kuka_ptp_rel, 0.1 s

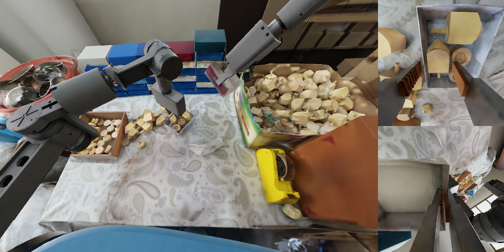R joints 43 98 -26 -46 -87 -12, 541 -31 275, -8 60 -80, -76 48 44, 2. L joints -25 97 -41 -92 91 -18, 552 150 57, 0 0 -100, -51 -86 0, 42. Base. Head 7 60. Camera 226 9 541, 49 11 -86, 13 -99 -5

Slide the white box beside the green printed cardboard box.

R: GRIP(0.0)
L: PTP_REL {A1 -0.75, A2 -3.88, A3 -10.01, A4 0.13, A5 -1.91, A6 -6.29}
L: GRIP(16.4)
SET_base({forward 0.0, left 0.0, turn_left -0.04})
